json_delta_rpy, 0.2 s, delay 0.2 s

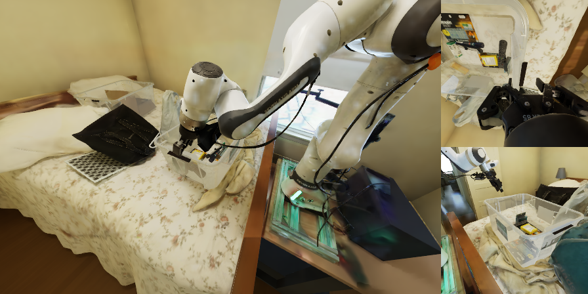R 530 228 313, 39 -8 -92, -1 100 -10, 68. Camera 223 556 679, 31 -72 -63, -89 -44 7

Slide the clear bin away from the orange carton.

{"arm": {"position": {"x": 0.0, "y": 0.1, "z": 0.5}}}
